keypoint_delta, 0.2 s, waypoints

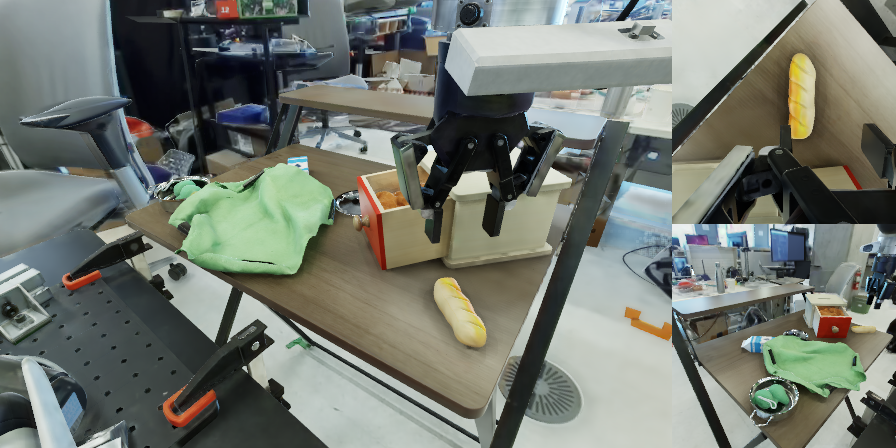R 114 195 309, 0 100 0, -99 0 -13, 55. Camera 315, -2 52 86, 100 4 0

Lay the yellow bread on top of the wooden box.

R507526502504500500495500499
